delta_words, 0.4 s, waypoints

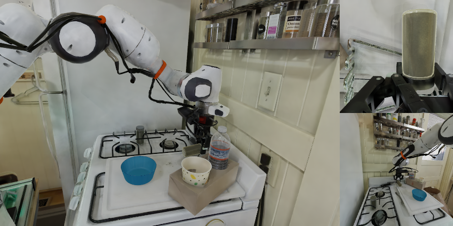R 150 407 735, -4 100 -1, -28 0 96, 45. Camera 501, 1 32 95, 100 -5 0

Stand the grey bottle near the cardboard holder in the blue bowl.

R left 6 up 18 near 3 tipaway 0 close 40
